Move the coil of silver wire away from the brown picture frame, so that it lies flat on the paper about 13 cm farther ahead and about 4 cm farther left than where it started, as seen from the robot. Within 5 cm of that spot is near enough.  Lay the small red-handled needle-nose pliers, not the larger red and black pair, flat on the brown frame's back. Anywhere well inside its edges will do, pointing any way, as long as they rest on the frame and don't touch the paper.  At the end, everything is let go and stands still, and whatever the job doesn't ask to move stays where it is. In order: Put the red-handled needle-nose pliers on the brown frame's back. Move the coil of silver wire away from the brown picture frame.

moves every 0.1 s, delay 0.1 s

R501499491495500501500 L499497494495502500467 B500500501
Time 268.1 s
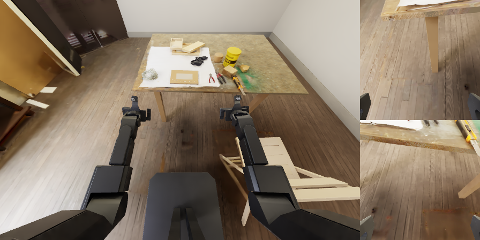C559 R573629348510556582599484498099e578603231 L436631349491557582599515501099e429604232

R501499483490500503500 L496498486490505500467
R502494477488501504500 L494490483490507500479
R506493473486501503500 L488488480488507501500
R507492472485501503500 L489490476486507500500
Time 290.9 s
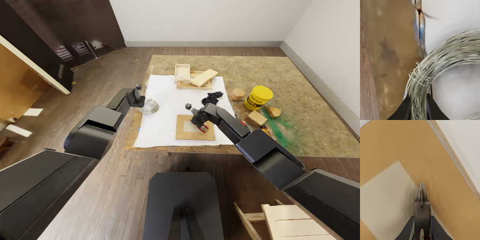C559 R520646333476595519561500580016e584590266 L431648367503597524600499491014e418578281

R492502498 L504499503
R492502498 L504499503
R492501498 L504499502
R492501497 L504499502
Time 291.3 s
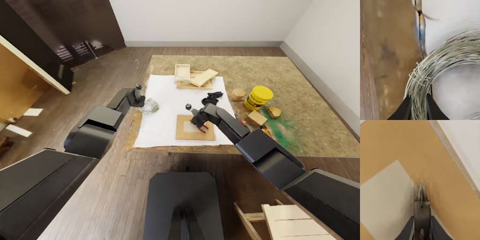C559 R520646333476595518561500580016e584591266 L431648367503597524600500491014e418578282

R493501498 L503499502
R497501499 L502499502
hold
hold
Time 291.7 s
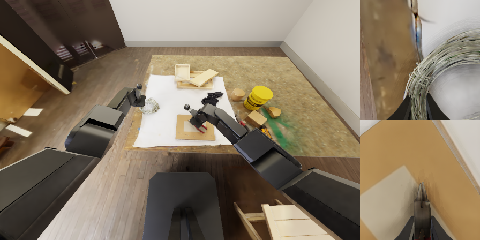C559 R518646332476595518560500580016e583591266 L431649368503597524600500490014e418578282

hold
hold
R500500500499500500526 L500499500500500500539
R500500500500500500526 L500499500500500500539
R499499500500500500522 L500499500500500500532
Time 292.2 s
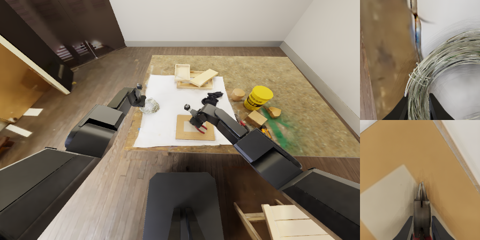C559 R518647332476595518560500580028e583591266 L432648368503597524600500490030e418578282

R500499500500500500505 L500500499500500500511
hold
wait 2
R500488500 L499485498
R499476500 L499468497
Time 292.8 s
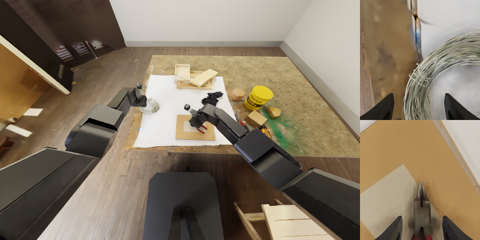C559 R518647332477596517560500580041e583591266 L432647368503597523599500490051e418578282

R502462499503499503540 L499450499
R509455498505500505540 L492445493
R520458493506501507540 L490452486511500499540
R526463488507501508525 L493459481519501498540
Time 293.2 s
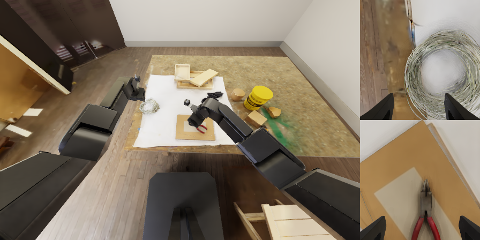C559 R518633331472594520559501581080e586590265 L433629367502597525599500489057e414579277

R523476484505501506513e533492479 L495474472515501498536
R517481486504500504500e528491485 L495480476512501498516
R510490492 L497484490508500499506
R504497494 L494492494
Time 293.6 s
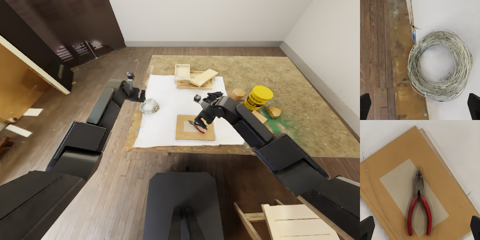C559 R525622329465590527560499580098e596588260 L433619360505590543599500488099e408584264

R503503494 L494499497
R502503494 L493502496
R503503494 L493502496
R503503494 L493502496
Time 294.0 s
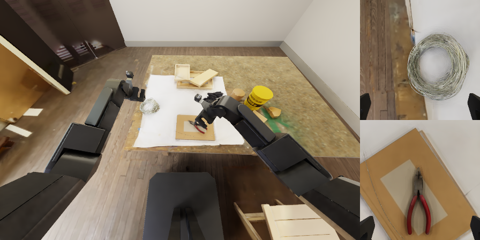C559 R525622328465590527560499580098e597587259 L433618360505589545599500488099e407585263

R503503496 L494502496
R503501499 L496501498
R502500500
hold
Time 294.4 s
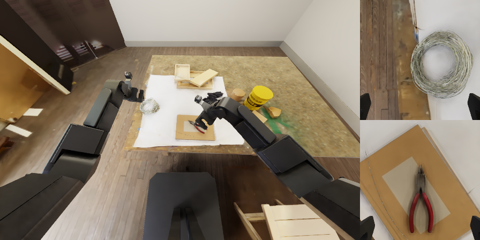C559 R525622327465590526560500580098e597588258 L432618359505589545599501489099e406585262

hold
hold
hold
hold
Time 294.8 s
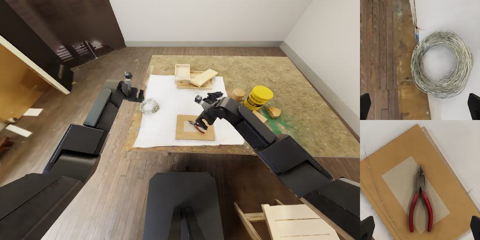C559 R525622327465590526560500580098e597588258 L431618359504589545599501489099e406585262

hold
hold
hold
hold
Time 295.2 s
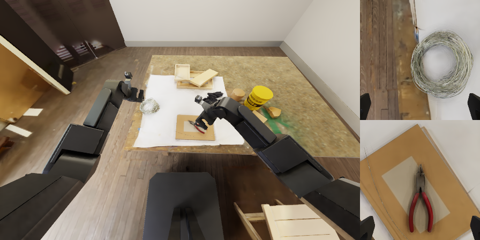C559 R525622327465590526560500580098e597588258 L431618359505589545599501489099e406585262

hold
hold
hold
hold
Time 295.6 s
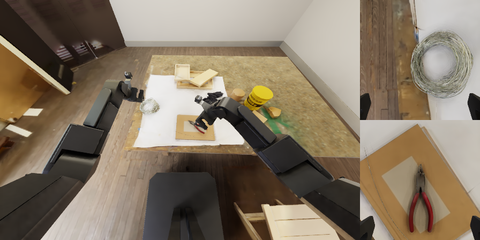C559 R525622327465590526560500580098e597588258 L431618359505589545599501489099e406585262

done
